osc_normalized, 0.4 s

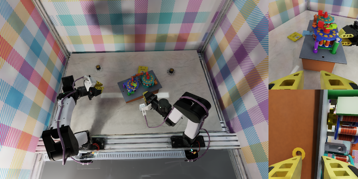R 289 -53 91, 77 62 -18, 12 13 98, 25. L 288 209 212, 44 -84 -31, -88 -47 1, 19. Camera -162 21 959, 49 -1 -87, -2 -100 -1

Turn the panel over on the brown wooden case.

[-0.001, 0.001, -0.001, 0.008, -0.003, 0.001, 0.50, 0.000, 0.000, 0.000, 0.000, 0.000, 0.000, 0.62]
